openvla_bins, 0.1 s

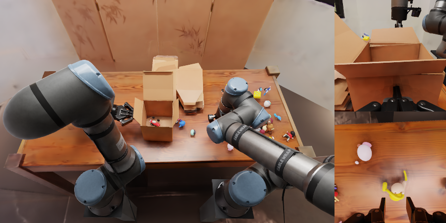R 255 72 1013, 0 53 85, -100 -1 0, 35. L -135 23 1006, 96 16 22, -1 83 -56, 0. Camera 983, 0 -53 -85

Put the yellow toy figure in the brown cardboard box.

128 128 128 128 128 128 101 128 128 128 128 128 128 0
